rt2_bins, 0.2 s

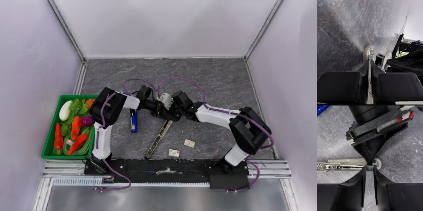R 267 -22 66, 34 57 -75, 87 -49 2, 14. L 281 -11 20, -6 -87 -50, -24 -47 85, 0. Camera -161 14 954, 48 2 -87, 1 -100 -2

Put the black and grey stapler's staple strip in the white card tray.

0 128 128 127 128 127 128 228 128 128 128 128 127 128 255
